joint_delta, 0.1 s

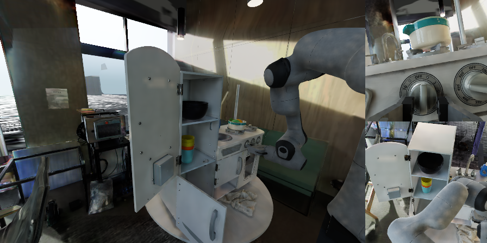R joints -35 69 -18 -107 143 84 -108, 471 -400 396, 100 -5 0, -5 -98 -18, 26. Camera 63 485 755, 77 -59 -23, -60 -80 2

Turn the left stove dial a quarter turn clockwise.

R497501503501500500506502
